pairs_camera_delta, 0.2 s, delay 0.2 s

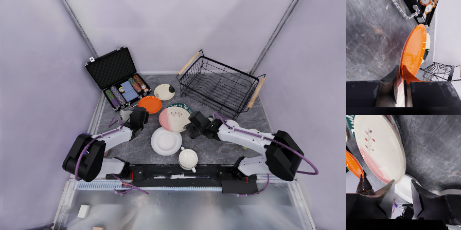R 81 87 831, -23 2 97, 43 90 8, 34. L -169 -15 904, -14 -41 90, 20 -90 -38, 6. Camera 851, -3 -49 -87

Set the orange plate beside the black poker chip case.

R: rotation rx=-0.1 ry=+0.0 rz=+0.1 grip=+1 | L: position x=-50 y=+27 z=-8 rotation rx=-1.0 ry=+6.5 rz=+8.9 grip=-6
